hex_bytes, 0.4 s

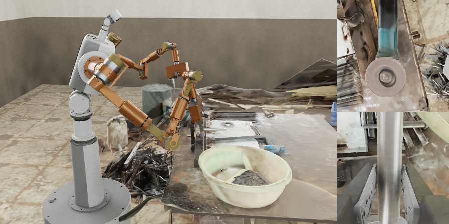R 171 641 1516, 28 96 -2, -19 4 -98, 15. L 81 604 2183, 15 92 -37, -89 29 36, 77. Base. Head -5 54. Camera 856, 0 34 94, 100 0 0

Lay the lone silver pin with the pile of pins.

9455E6CCB82B7C09B3FFF800800800800800800188800800800800800
